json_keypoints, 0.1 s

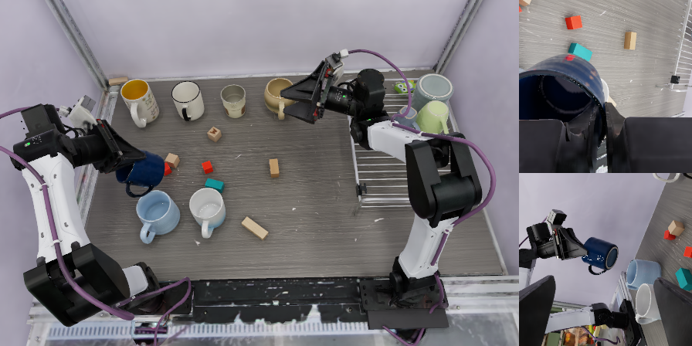R 408 -43 266, 37 93 2, 28 -9 -96, 89. L 273 303 257, 62 -46 -64, 13 -74 66, 7. Camera -178 0 942, 50 3 -87, -1 -100 -5
{"right": {"points": [363.5, -154.9, 263.1, 392.9, -38.6, 317.8, 423.1, -48.3, 213.3]}, "left": {"points": [199.5, 358.7, 333.8, 275.2, 293.1, 266.3, 271.7, 312.8, 248.5]}}

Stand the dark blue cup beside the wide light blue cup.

{"right": {"points": [375.0, -167.5, 259.5, 410.1, -51.4, 311.3, 437.9, -64.5, 206.4]}, "left": {"points": [187.6, 378.8, 339.2, 256.5, 320.2, 259.7, 254.5, 336.6, 248.4]}}
